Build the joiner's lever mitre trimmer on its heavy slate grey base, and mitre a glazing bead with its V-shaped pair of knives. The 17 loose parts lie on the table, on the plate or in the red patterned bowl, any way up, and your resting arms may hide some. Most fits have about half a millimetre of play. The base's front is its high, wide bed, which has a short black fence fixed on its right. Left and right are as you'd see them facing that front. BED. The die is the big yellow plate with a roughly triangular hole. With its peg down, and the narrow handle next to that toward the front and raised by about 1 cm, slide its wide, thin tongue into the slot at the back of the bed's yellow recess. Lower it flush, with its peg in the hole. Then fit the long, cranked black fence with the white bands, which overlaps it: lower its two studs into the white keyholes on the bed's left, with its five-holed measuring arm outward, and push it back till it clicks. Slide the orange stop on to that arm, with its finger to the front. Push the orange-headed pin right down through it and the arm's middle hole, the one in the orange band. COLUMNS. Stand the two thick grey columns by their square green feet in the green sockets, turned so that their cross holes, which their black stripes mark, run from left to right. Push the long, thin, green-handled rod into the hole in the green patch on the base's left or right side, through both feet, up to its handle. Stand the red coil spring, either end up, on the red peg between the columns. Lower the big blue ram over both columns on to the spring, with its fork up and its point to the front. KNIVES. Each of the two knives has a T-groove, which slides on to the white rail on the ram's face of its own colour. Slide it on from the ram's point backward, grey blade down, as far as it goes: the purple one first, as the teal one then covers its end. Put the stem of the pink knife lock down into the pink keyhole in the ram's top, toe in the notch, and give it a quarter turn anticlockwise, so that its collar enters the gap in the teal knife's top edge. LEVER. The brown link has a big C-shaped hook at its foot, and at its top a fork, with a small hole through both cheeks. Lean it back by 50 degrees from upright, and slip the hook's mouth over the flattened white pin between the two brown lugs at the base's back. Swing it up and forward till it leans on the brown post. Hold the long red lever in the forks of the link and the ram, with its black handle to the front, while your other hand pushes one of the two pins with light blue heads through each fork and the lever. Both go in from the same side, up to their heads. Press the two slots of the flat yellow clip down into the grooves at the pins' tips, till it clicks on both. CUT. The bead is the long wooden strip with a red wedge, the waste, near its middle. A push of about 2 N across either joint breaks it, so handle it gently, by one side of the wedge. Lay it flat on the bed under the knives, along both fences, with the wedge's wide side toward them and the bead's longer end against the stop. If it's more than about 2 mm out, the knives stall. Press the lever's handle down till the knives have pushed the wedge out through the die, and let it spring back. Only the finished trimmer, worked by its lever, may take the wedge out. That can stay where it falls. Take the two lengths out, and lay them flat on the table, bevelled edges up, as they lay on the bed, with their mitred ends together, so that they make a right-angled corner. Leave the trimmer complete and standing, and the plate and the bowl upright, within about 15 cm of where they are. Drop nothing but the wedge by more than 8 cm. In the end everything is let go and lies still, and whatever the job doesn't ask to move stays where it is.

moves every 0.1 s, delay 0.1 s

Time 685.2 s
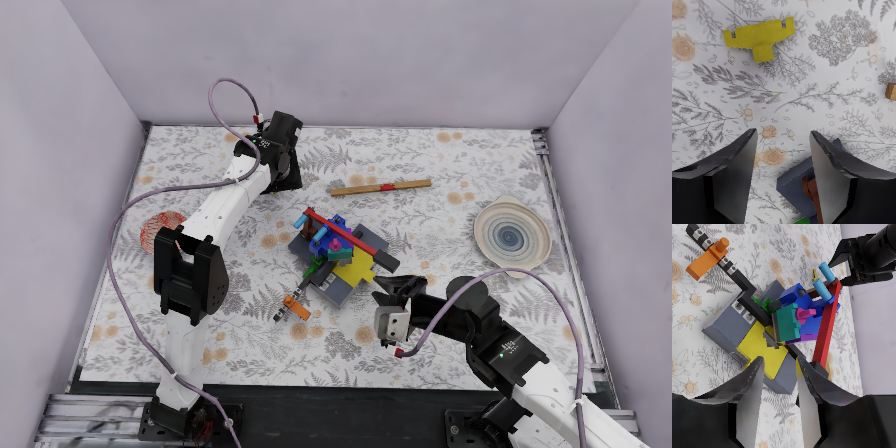C563 R516678309414532539507432573026 L466705381489587549598501521043

R498511487504493500500 L488512519512489503500
R498513487503493500500 L488511517511490502500
R498514487502494500500 L488506515510491502500
R498514488502494500500 L489502514510491502500
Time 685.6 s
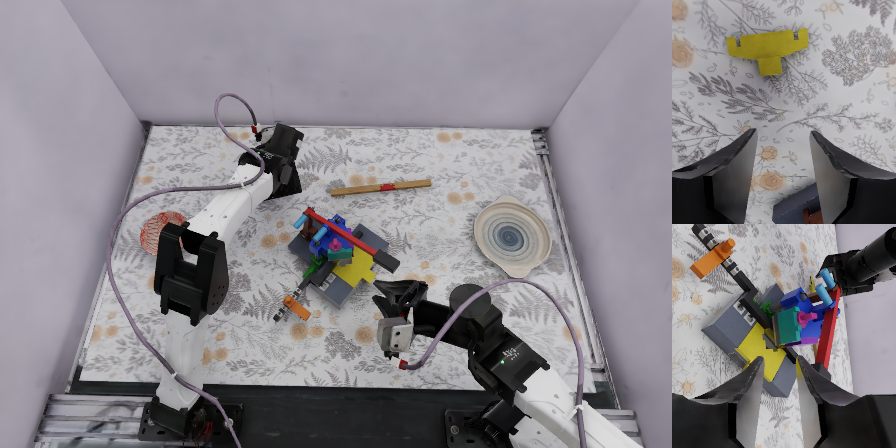C563 R516678307412530537504427569026 L464712383484584552596501528043

R498514488501495500500 L489502512509492502500
R498513489500495500500 L490500510508493502500
R498512490499496499500 L490500509508493502500
R498511491499496499500 L489499509508493502500
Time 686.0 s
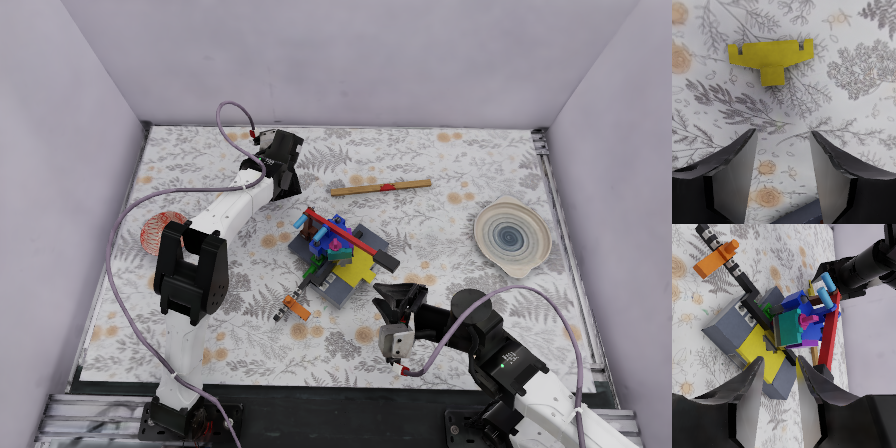C563 R516679306411529537503425566026 L463715384482582555595500532043

R499512491498496499500 L489498508507493502500
R499512491498496499500 L490494508507494502500
R499512491497497499500 L492490508506495502500
R499511493498497499500 L492490507506496502500
